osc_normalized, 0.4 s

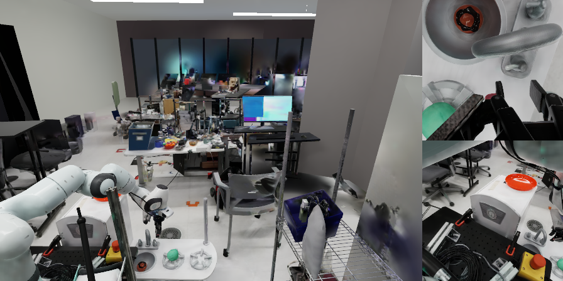R 598 -296 -255, -5 16 -99, 94 34 1, 38. Camera -531 -693 799, 94 4 -34, 5 -100 0

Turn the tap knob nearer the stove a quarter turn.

[0.045, 0.054, -0.024, 0.049, 0.007, 0.031, 0.14]
